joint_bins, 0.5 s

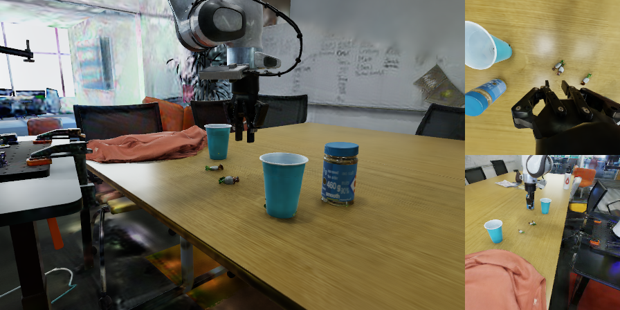R joints -19 37 8 -115 -12 152 -17, 589 -104 129, 0 -2 -100, -25 97 -2, 37. Camera 158 -759 267, 50 83 -23, 86 -51 0

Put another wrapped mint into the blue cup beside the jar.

137 132 125 130 128 131 141 105
